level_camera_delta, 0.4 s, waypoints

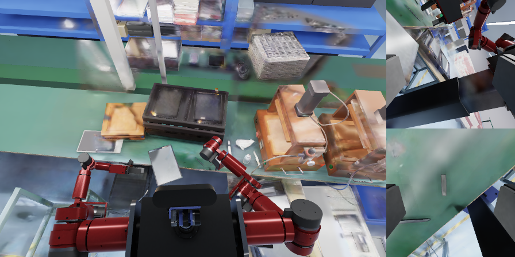R 122 1213 532, 0 100 1, 60 0 -80, 78. L -290 1124 446, 99 8 -9, 4 -91 -41, 78. Camera 1253, 0 84 54, 100 0 0

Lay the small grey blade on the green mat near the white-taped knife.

R498508504501499501441 L500500500501501500500
